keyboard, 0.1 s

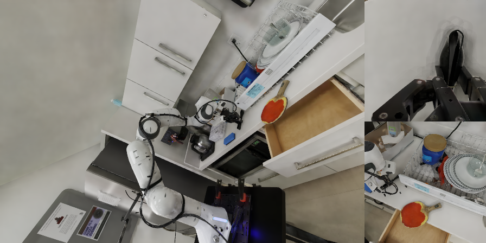R -123 526 989, 0 100 0, -67 0 74, 27. Camera 542, -29 15 94, 46 89 0

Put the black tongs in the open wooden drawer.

> a8 r12 s12 x27
